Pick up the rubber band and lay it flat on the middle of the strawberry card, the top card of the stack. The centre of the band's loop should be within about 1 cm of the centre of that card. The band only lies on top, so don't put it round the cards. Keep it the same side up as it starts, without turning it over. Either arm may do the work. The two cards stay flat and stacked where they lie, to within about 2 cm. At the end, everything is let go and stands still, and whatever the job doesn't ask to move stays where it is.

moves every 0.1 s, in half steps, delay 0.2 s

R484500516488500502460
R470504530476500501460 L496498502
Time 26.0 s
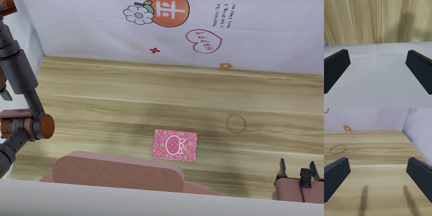C560 R597773363509538592600501490078e593747213 L398732402498600499489498401078e422727368

R459498544472500504465 L496498502
R452496551468502504480 L496498502
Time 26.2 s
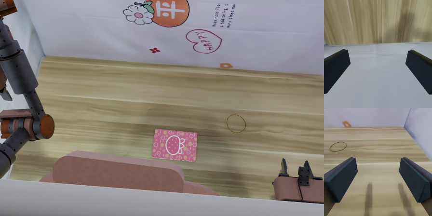C560 R594774366508547588600501490043e590751219 L398732402498600499489498401078e422727368

R468494536480502503493e446552600
R469494538480500503500
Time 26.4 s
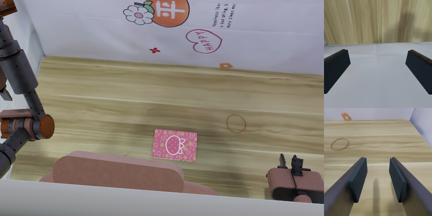C560 R589775370508558581599501490025e584758230 L398732402498600499489498401078e422727368

R459506544468500502500
R469496538480500503500
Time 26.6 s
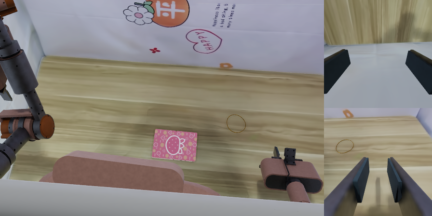C560 R587774373508564576599501490024e579764244 L398732402498600499489498401078e422727368

R465494539480502503500
R459506544468502502500
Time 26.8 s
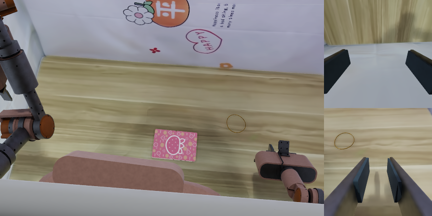C560 R581773378506570572599502490024e575767256 L398732402498600499489498401078e422727368

R467498539480500503500e512506611
R466500537480500503500e524498604
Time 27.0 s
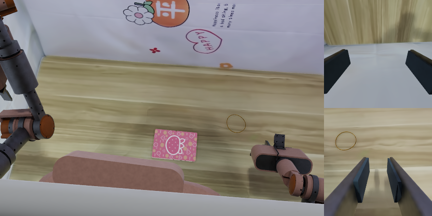C560 R578775381506578562599501489024e573768268 L398732402498600499489498401078e422727368

R461510543468498500500
R470502536478500501500
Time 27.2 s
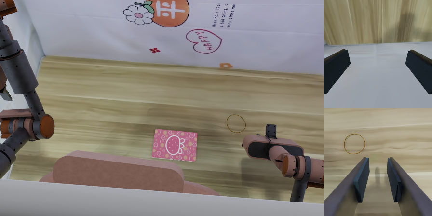C560 R575775383506583556599501488024e572768282 L398732402498600499489498401078e422727368

R468504534480500503500e508480590
R459514542468500504500e510468612
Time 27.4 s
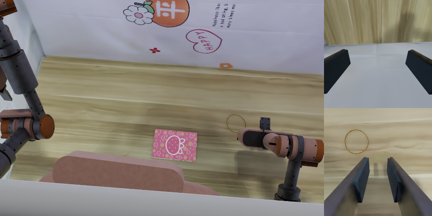C560 R570775389504587549599502489024e572766292 L398732402498600499489498401078e422727368

R474508532478500499500
R474508534478500499500
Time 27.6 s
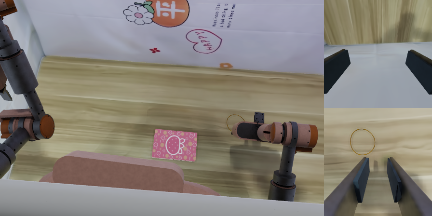C560 R567777392503592539599502489024e572764301 L398732402498600499489498401078e422727368

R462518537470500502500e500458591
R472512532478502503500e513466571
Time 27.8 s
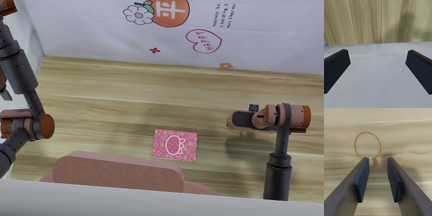C560 R564778394503595531599501489024e572760310 L398732402498600499489498401078e422727368

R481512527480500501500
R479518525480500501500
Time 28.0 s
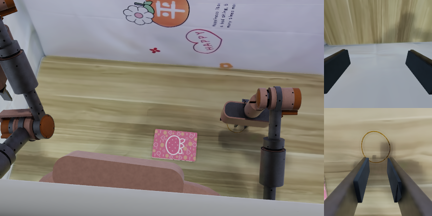C560 R559779399501597524599502489024e572757317 L398732402498600499489498401078e422727368

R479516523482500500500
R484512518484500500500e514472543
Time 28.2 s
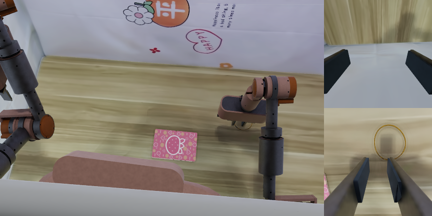C560 R557781401501599516599501488024e571753322 L398732402498600499489498401078e422727368

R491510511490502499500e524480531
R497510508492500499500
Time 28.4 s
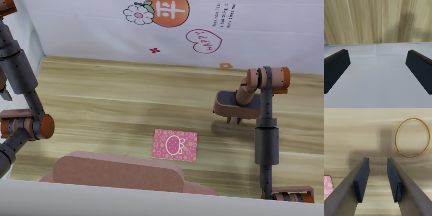C560 R554782403499599511599502488024e571751326 L398732402498600499489498401078e422727368

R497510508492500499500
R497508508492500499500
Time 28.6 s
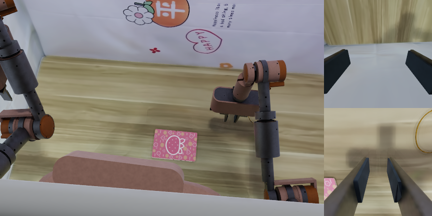C560 R554783404499600508599502488024e572749329 L398732402498600499489498401078e422727368

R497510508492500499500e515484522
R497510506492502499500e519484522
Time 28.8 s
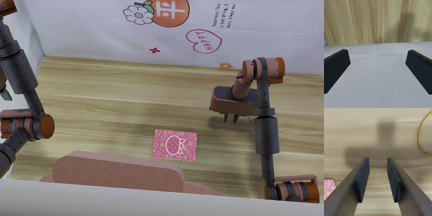C560 R553784404500600505599501488024e573748331 L398732402498600499489498401078e422727368

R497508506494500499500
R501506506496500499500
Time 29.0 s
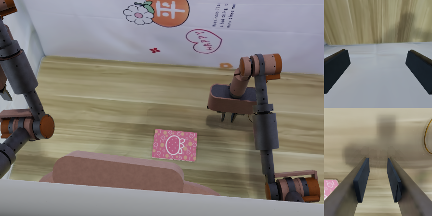C560 R552784405499600502599501488024e573746333 L398732402498600499489498401078e422727368

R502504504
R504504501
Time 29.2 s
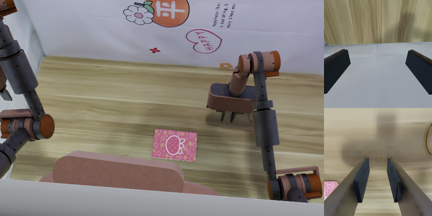C560 R552785406499600501599501488024e574745334 L398732402498600499489498401078e422727368

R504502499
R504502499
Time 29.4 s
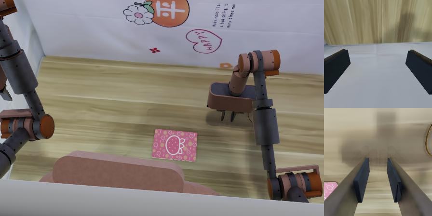C560 R552785406499600500599501488024e574745334 L398732402498600499489498401078e422727368

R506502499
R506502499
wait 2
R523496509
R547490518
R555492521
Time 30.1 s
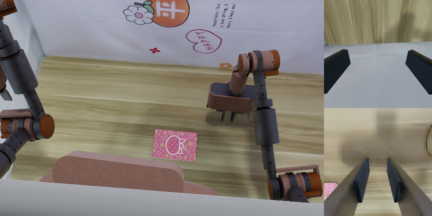C560 R553785406499600500599501489024e575744335 L398732402498600499489498401078e422726368

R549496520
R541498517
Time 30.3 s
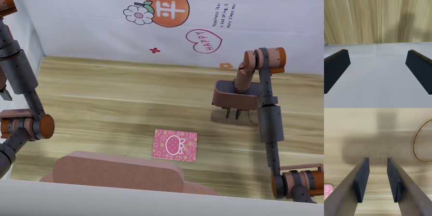C560 R559784408500600500599500488024e578743336 L398732402498600499489498401078e422726368

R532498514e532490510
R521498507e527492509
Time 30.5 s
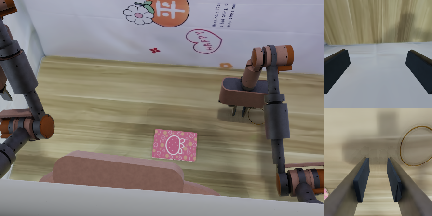C560 R563784410500600500599500488024e581742337 L398732402498600499489498401078e422726368

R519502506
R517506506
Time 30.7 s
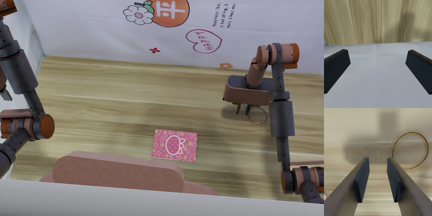C560 R565783411499600500599501488024e583742338 L398732402498600499489498401078e422726368

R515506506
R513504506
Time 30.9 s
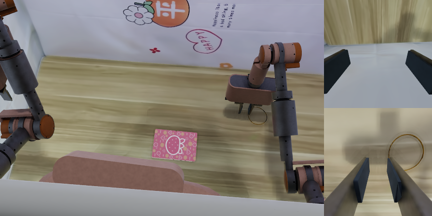C560 R567784412500600500599500488024e584741338 L398732402498600499489498401078e422726368

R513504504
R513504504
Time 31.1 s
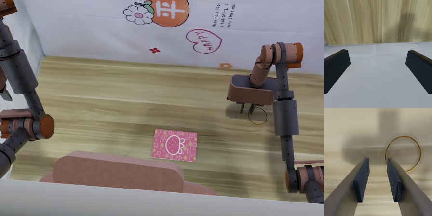C560 R568785412500600500599500488024e585741338 L398732402498600499489498401078e422726368

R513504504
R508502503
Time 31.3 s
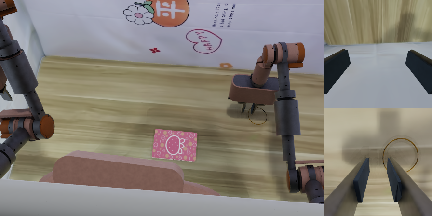C560 R569785413500600500599500488024e586741339 L398732402498600499489498401078e422726368

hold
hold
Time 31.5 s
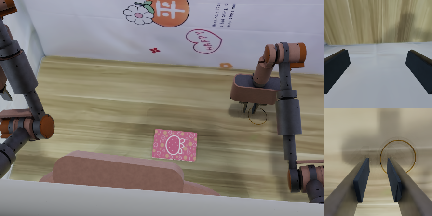C560 R570785413500600500599500488024e586741339 L398732402498600499489498401078e422726368

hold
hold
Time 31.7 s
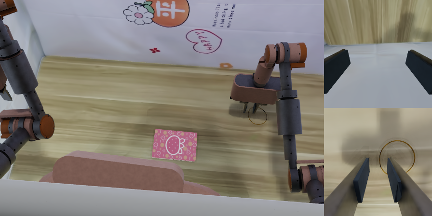C560 R570785413500600500599500488024e586741339 L398732402498600499489498401078e422726368

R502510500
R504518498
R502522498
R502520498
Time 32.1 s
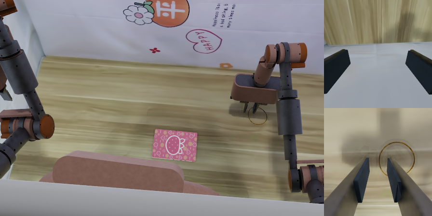C560 R571786414500600501599500488024e587741338 L398732402498600499489498401078e422726368

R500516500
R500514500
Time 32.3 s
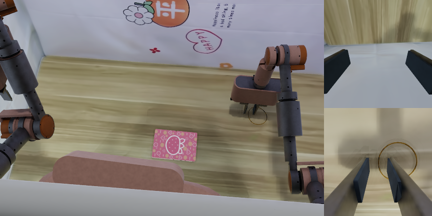C560 R571789413499600501599501488024e587742338 L398732402498600499489498401078e422726368

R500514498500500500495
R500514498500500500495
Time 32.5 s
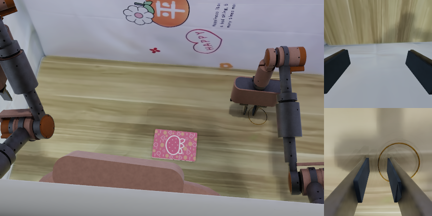C560 R571790414499600501599501488024e587742337 L398732402498600499489498401078e422726368

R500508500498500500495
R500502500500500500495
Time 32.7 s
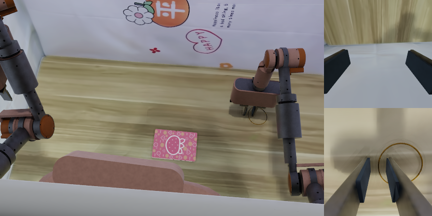C560 R571791413499600501599501488020e587743337 L398732402498600499489498401078e422726368

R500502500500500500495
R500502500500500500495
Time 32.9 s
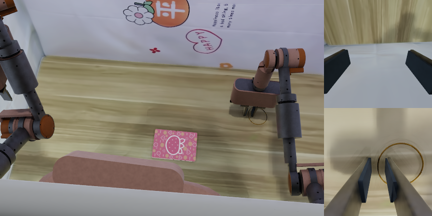C560 R571791413499600500599501487017e587743337 L398732402498600499489498401078e422726368

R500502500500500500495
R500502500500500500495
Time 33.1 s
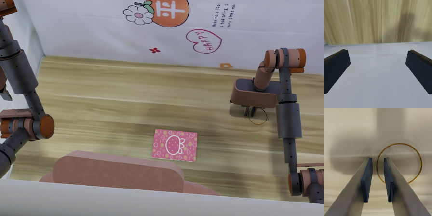C560 R572791413500600500599500487014e587743337 L398732402498600499489498401078e422726368

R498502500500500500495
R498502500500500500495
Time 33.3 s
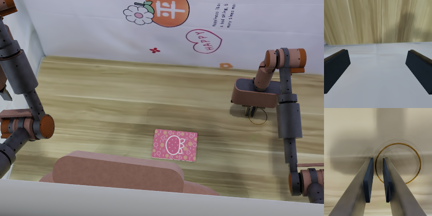C560 R572791413500600500599500487010e587743337 L398732402498600499489498401078e422726368

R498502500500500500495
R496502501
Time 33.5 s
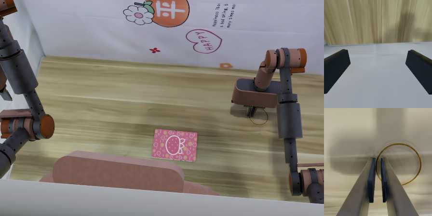C560 R573791413500600500599500487004e587743337 L398732402498600499489498401078e422726368

hold
hold
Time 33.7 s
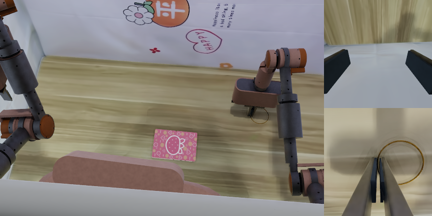C560 R573791413500600500599500487003e587743337 L398732402498600499489498401078e422726368

hold
R492492499500500502508
R487482496
R479470491
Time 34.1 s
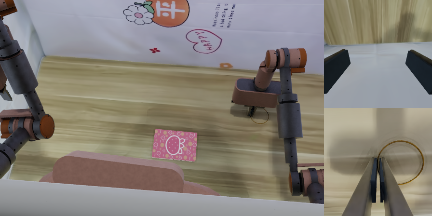C560 R572791413500600500599500487003e587743337 L398732402498600499489498401078e422726368

R470462488
R457454481
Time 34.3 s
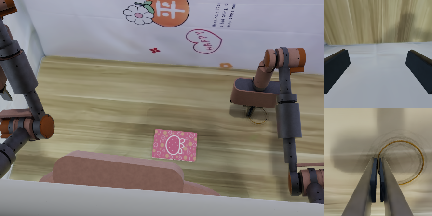C560 R570789412499600500599501487003e586743337 L398732402498600499489498401078e422726368

R449450478
R449452478
